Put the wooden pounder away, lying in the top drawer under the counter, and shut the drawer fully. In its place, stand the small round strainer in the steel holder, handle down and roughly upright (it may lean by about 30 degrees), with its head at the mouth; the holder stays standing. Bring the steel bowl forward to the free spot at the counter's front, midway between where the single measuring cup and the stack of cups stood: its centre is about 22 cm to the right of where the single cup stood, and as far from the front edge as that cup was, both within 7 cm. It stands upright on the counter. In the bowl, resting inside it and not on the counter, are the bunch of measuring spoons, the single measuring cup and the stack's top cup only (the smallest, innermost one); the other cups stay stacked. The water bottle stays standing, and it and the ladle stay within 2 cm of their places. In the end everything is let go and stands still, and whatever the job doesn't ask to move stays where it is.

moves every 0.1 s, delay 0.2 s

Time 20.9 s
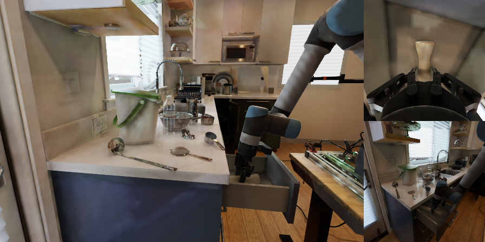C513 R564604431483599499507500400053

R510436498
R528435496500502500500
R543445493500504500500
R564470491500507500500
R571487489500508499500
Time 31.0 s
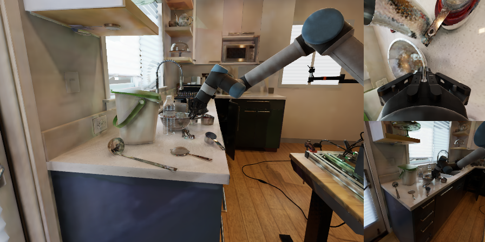C513 R516554509453586517581550470008

R483488510
R476477514
R475471514
R489456506
R503446498
R516439491
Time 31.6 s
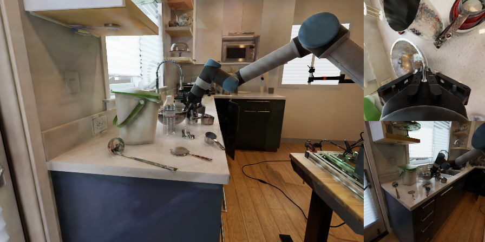C513 R508544514454587517582549470008

R517436491
R531454483
R544471477
R556500471
R557514471
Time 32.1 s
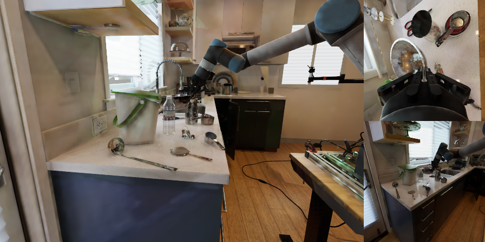C513 R519524507454587516582549470008

R558526470
R558525470
R557526475
R556527480
R551529493
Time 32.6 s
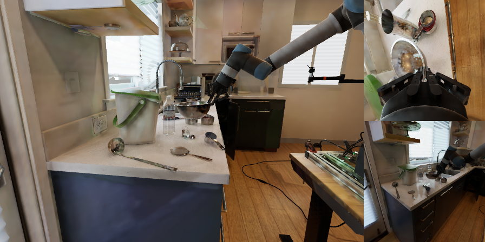C513 R545536493454587516582549470008

R548529501
R535527507
R525525506
R511519504
R506516503
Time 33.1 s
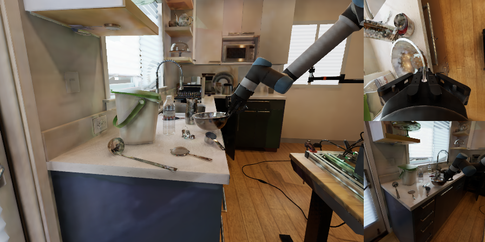C513 R564549491454587517582549470008

R501508501
R501504501
hold
hold
R501500500500500500532
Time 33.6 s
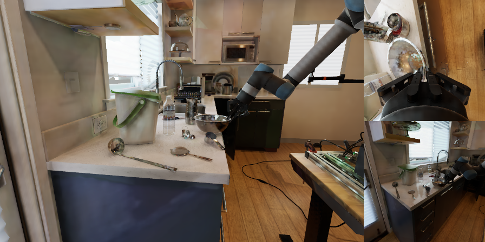C513 R565554492453587517581550470008

R501500500500500500532
R506488498500500500532
R512476495500499500521
R505470475502491495509
R494473456503483489500
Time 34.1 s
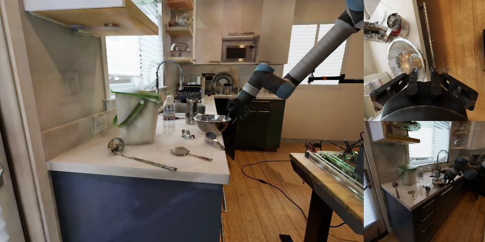C513 R567553491454587517582549470036

R477484440505475484500
R469494437505472483500
R462501435505470482500
R462502435505471481500
R462502436505471481500
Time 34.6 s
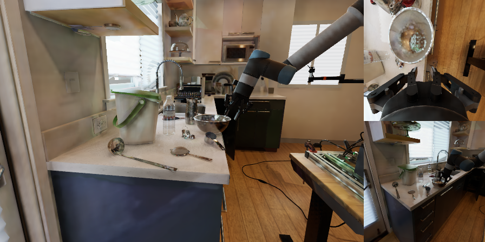C513 R560546470468594509595532500040

R463503436505471482500
R469512447504475485500
R475521458503481488500
R486526479502490494500
R492523492501496497500
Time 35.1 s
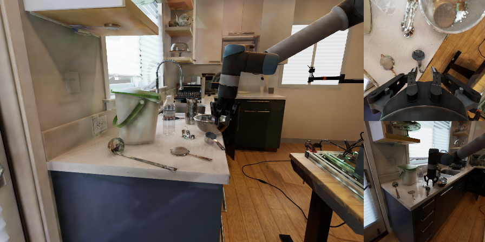C513 R544550441494600507590503544040

R498513500
R499505500
hold
hold
R499503500500499501494
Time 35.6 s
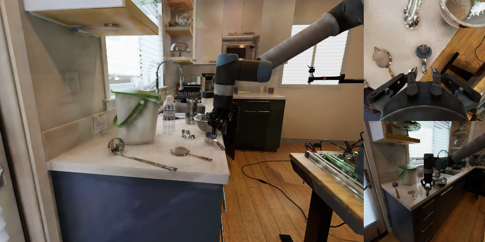C513 R542556439496600507588500547040

R499508500500499501494
R500512500500499500494
R500513501
R500513501
R499514501
R500514501
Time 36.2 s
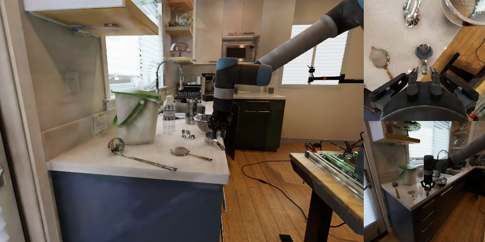C513 R542561440496600507588500548034

R500514502
R500513502
R500512502
R500508501
R500504501
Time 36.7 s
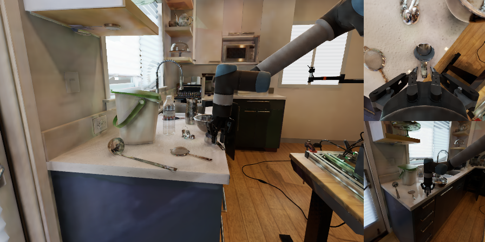C513 R542566440496600507588500548034

hold
hold
hold
R500500500500500500466
R500500500500500500466
R500500500501500500467
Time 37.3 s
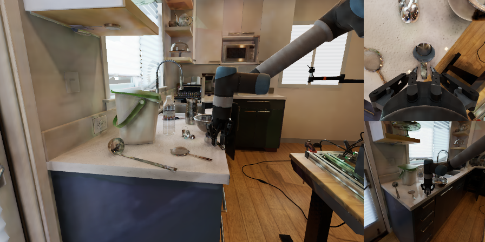C513 R542568440496600507588500548033

R500500500501500500483
R500500500500500500484
R500500499500500500484
hold
hold
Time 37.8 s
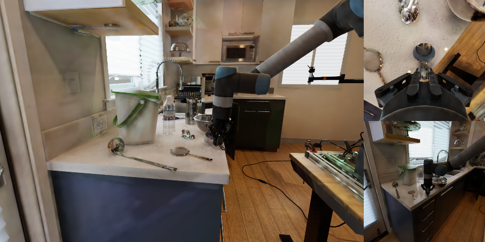C513 R542567440496600507588500548017

hold
hold
R500487500
R500475500
R500458512498500500490
R500451523496500499490
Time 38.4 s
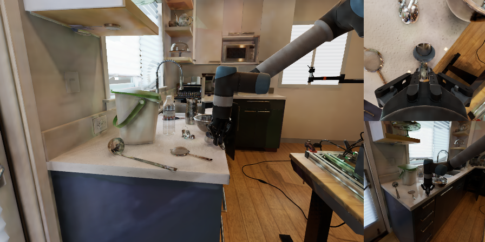C513 R542564440497600508588499548017

R501448543494500498490
R502451553493500496490
R503461566491500496490
R503469569491500496490
R504490572490501496490
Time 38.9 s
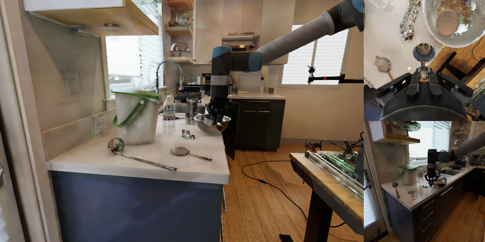C513 R543545458502600498587499548017

R504505572490501495490
R503524563491500495490
R503531554493500496490
R502537533496500497490
R501538520
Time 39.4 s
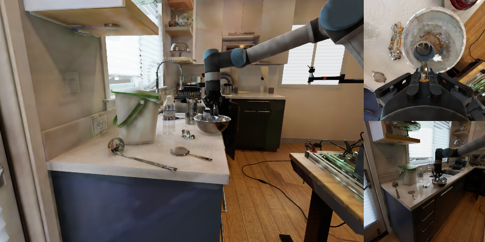C513 R545548488509598484588500548017

R500532507
R501526504
R501513502
R501507501
hold
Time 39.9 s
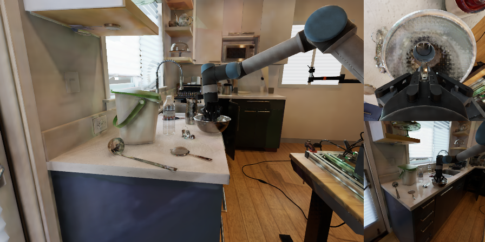C513 R545562492510598482588500548017

hold
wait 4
R500500501499500500520
R500500501499500500520
R499486504499500500520
R497473506500501500511
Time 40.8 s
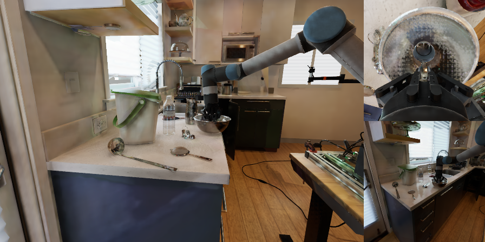C513 R545562493510598481588500548025

R496460522495514503500
R497456535490528505500
R498462548484542507500
R499471551483546507500
R500479553482549508500
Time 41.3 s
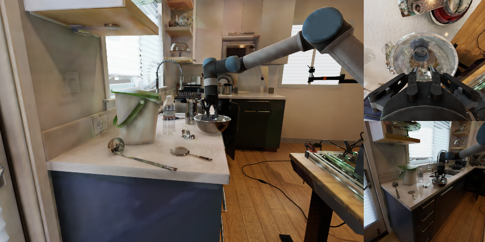C513 R544549503499595469598507521036

R500480553482549508500
R500480553481549508500
R500479554481549508500
R495487545484543507500
R490495536486538506500
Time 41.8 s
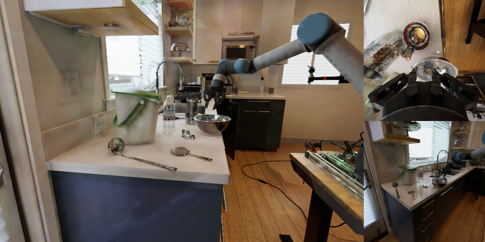C513 R545542525463583459586514450036

R486505516492522504500
R487511502496510502500
R491509495
R496504497
hold
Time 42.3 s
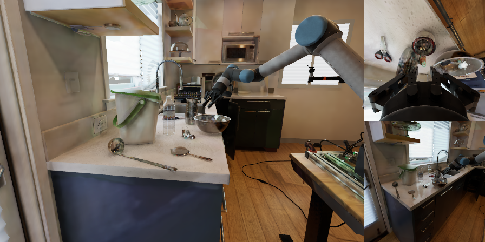C513 R540543536441574467557508418036

R499499498
R499499499
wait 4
R495505497500500500490
R490511495500499500490
R486516493500499500490
R486517493
R488516493
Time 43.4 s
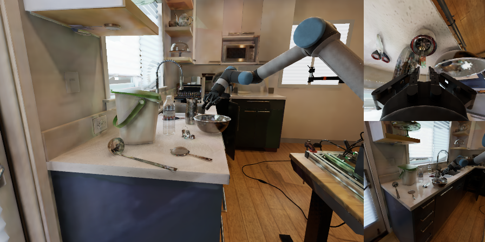C513 R537547534442574466558508419026

R489515494
R493509497
R497504499
hold
hold
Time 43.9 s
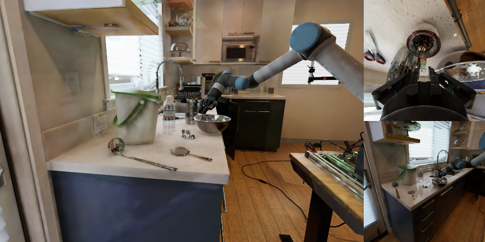C513 R533552532442574466558508419026

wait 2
R500500501500500500475
R500500501500500500475
R500500500500500500476
R500500500500500500485
R500500500500500500485
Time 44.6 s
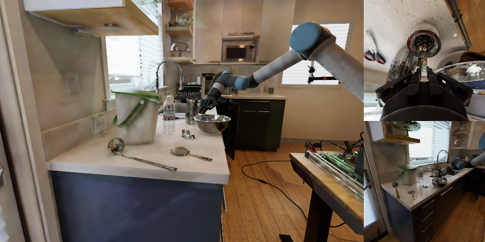C513 R533552532442574466558508419015

R500500500500500500485
R503489497500497500490
R505477495500494500490
R508462491501493500490
R508455489501494500490
R511463470502502499490
R513475453502510498490
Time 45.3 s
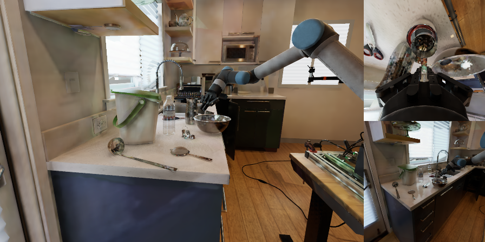C513 R535542529445574462563508423015

R517487436502510498490
R519489433502504499490
R511503432502499499490
R502514434502499498490
R492528453
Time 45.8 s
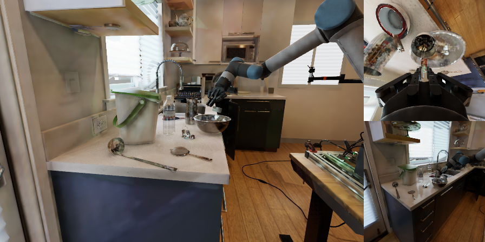C513 R542536503444577469557508418015

R490534471501500499490
R490536491
R493534497
R496528501
R497524501
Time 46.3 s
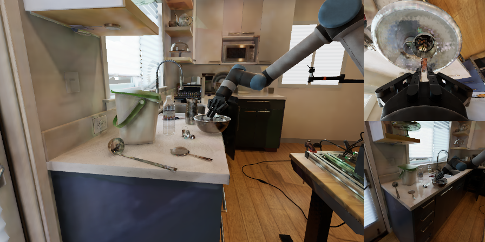C513 R539551491445578469557508419015

R498513500
R499506500
hold
hold
R500500500501500500540
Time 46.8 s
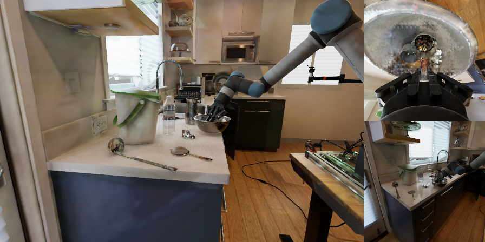C513 R538557491446578469557508419015

R500500500501500500540
R507489504501499500540
R514477507500499500540
R505468499508485496530
R490468488516471492518
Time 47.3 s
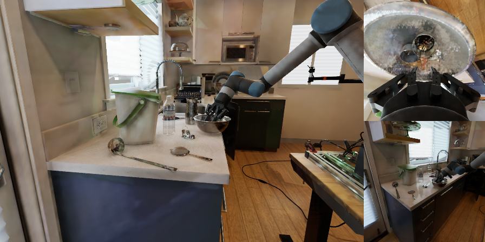C513 R539555491446578470558509419044

R471476476524458489506
R463484472525456489500
R457492468525454489500
R457492468524454489500
R459504469524456489500
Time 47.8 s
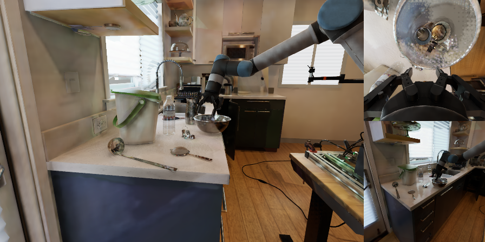C513 R528544483477594475594515469068

R460514470524458489500
R472535479517470492500
R483547487510482495500
R495545496503494498500
R498533498501497499500
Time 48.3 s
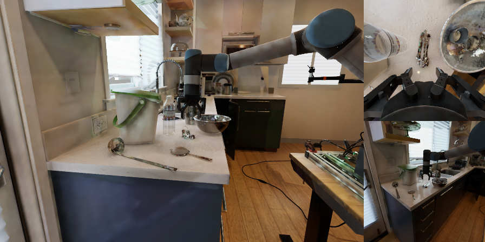C513 R513554471499600499596501527068

R500516500
R501509500
R501503501
R501502501
hold
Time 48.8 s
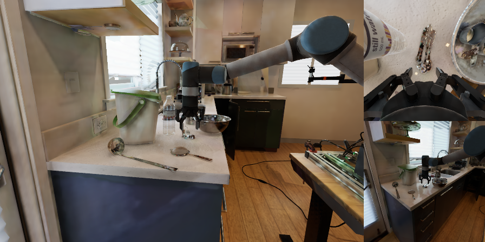C513 R513562471500600500596500529068

hold
R501506500
R501510500
R501514500
R500514500
R501514500
